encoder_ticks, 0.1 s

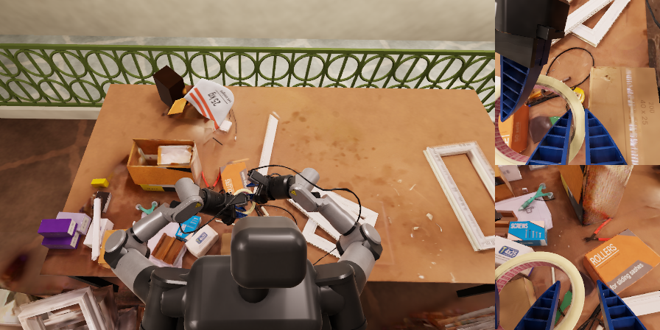R joints -43 -41 28 -106 110 -65 69, 431 2 256, 27 69 -67, 93 -37 0, 40. L joints -40 51 -31 -118 -100 -71 -61, 335 20 254, 6 -66 -75, -100 -9 0, 13. Camera -98 21 1346, 52 -2 -86, -2 -100 1
1561,1579,2372,841,3300,1307,2834,40,1595,2624,1697,702,916,1244,1358,13

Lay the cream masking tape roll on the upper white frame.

1566,1583,2374,843,3305,1317,2828,30,1595,2624,1697,702,916,1244,1358,0
